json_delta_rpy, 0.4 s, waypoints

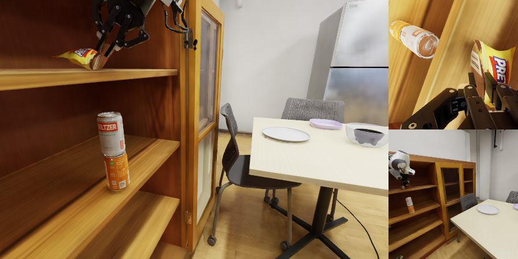R 603 437 429, 23 56 -79, 9 80 60, 17. Camera 100 398 385, 90 -31 -30, -33 -94 0

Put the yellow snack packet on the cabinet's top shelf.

{"arm": {"position": {"x": -0.3, "y": 0.4, "z": -0.4}, "rotation": {"roll": 0.1, "pitch": 0.0, "yaw": 0.1}, "grip": 0.63}}
